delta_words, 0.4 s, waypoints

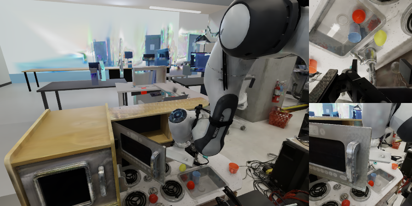R 167 526 655, 23 88 41, -87 -1 49, 68. Camera 720, 0 33 94, 100 0 0

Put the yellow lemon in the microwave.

R down 128 away 77 tipaway 5 ccw 8 tipright 3 close 1
